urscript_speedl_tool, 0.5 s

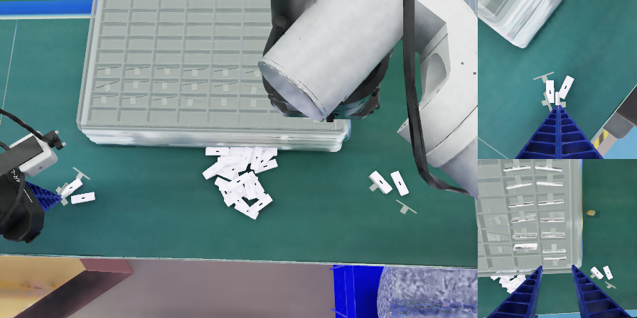R 60 606 220, 1 98 21, 100 0 -7, 43. L -328 681 121, 29 94 20, 60 -1 -80, 3. Camera 715, -8 97 25, 100 8 0

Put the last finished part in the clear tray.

speedl(in_tool([-0.080, 0.104, -0.009, -0.08, -0.02, 0.44]), a=5) # right
rq_move(150) # right
speedl(in_tool([0.244, 0.076, -0.038, -0.14, 0.07, 0.43]), a=5) # left
rq_move(255) # left
